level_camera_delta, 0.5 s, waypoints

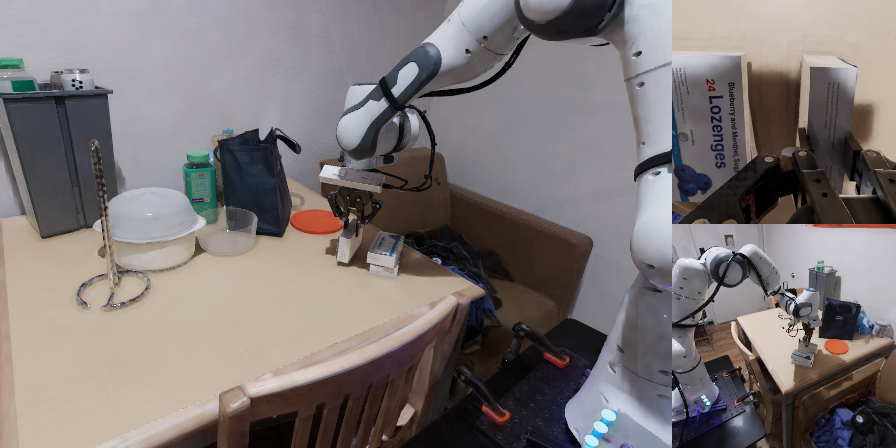R 68 447 953, -1 100 1, -95 -1 31, 26. Camera 522, 3 41 91, 100 -7 0

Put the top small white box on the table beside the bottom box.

R504486493498501499474
